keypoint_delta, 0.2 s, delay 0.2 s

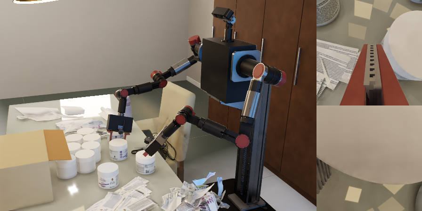R -236 880 1780, -12 88 -45, -91 -28 -29, 70. L -60 799 1504, -55 76 33, 39 -11 91, 0. Camera 941, 0 34 94, 100 0 0

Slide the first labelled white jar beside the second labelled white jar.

R534504464499503508519490474
